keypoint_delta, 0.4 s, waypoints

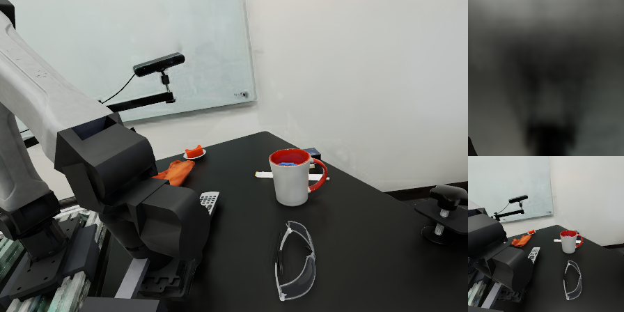R -136 314 298, 4 98 21, -99 1 15, 45. Camera 335, -6 41 91, 99 16 0

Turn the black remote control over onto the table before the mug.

R500500500522500497479500504
